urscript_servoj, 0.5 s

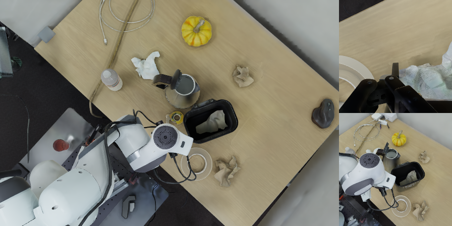R joints -4 -16 -18 -160 -6 146 8, 348 -131 82, 0 1 -100, 42 91 1, 63. Camera 333 -157 1354, 8 7 -99, 65 -76 0
servoj([-0.0762, -0.2774, -0.3085, -2.8002, -0.1105, 2.5507, 0.1414])
rq_move(72)

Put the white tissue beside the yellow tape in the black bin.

servoj([-0.0932, -0.3076, -0.2917, -2.8018, -0.1346, 2.5191, 0.1758])
rq_move(188)
